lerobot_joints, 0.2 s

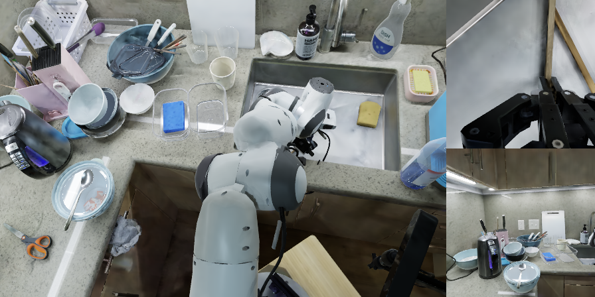R joints -37 66 -20 -77 33 131 11, 415 -529 -141, -2 15 -99, 99 16 0, 6. Camera 50 -117 964, 42 -15 -89, -53 -84 -11
{"j1.pos": -37.1, "j2.pos": 66.4, "j3.pos": -20.3, "j4.pos": -77.1, "j5.pos": 32.6, "j6.pos": 130.6, "j7.pos": 11.4, "grip.pos": 7}

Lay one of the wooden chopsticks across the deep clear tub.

{"j1.pos": -36.5, "j2.pos": 65.3, "j3.pos": -21.2, "j4.pos": -76.7, "j5.pos": 31.9, "j6.pos": 129.1, "j7.pos": 12.5, "grip.pos": 0}
